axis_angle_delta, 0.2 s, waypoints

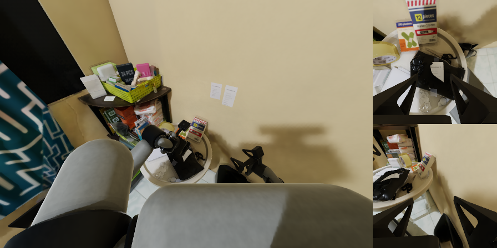R 378 -212 107, 80 51 -31, 54 -84 0, 89. L 415 82 152, 44 -35 -83, -62 -78 0, 71. Base. Camera 65 59 663, 70 0 -72, 0 -100 0

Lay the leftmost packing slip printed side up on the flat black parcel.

done
